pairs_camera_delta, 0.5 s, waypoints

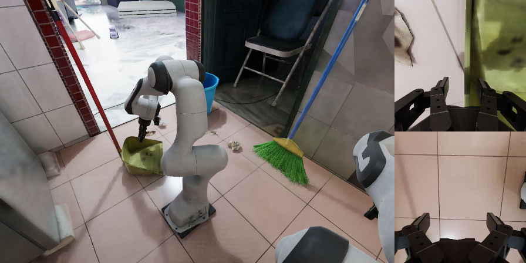R 568 244 628, 3 75 66, -76 45 -47, 85. L -362 39 1247, -34 82 46, 32 56 -77, 43. Camera 917, 0 -76 -65

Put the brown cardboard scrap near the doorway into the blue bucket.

L: position x=+1 y=-1 z=-2 rotation rx=-0.1 ry=-0.1 rz=-0.1 grip=-1
